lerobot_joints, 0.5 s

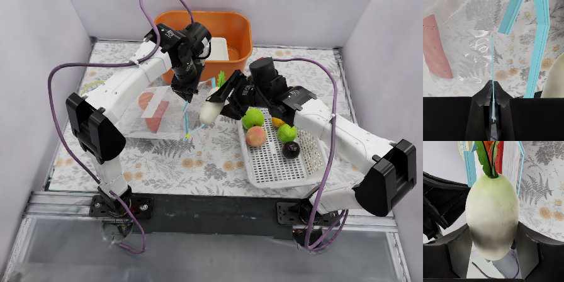R joints 39 80 65 -21 -14 71, 265 11 233, 45 69 -57, -16 -56 -81, 50. L joints -36 104 109 -77 -4 -18, 297 93 214, 29 -13 -95, -30 -95 4, 1. Camera -180 20 853, 46 0 -89, 4 -100 2
{"right_j1.pos": 39.2, "right_j2.pos": 79.7, "right_j3.pos": 65.3, "right_j4.pos": -21.3, "right_j5.pos": -14.4, "right_j6.pos": 71.0, "right_grip.pos": 55, "left_j1.pos": -36.2, "left_j2.pos": 104.0, "left_j3.pos": 109.5, "left_j4.pos": -77.4, "left_j5.pos": -4.2, "left_j6.pos": -18.1, "left_grip.pos": 2}

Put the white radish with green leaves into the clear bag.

{"right_j1.pos": 44.1, "right_j2.pos": 91.2, "right_j3.pos": 60.2, "right_j4.pos": -4.3, "right_j5.pos": -9.3, "right_j6.pos": 74.5, "right_grip.pos": 10, "left_j1.pos": -36.2, "left_j2.pos": 104.0, "left_j3.pos": 109.5, "left_j4.pos": -77.4, "left_j5.pos": -4.2, "left_j6.pos": -18.1, "left_grip.pos": 0}
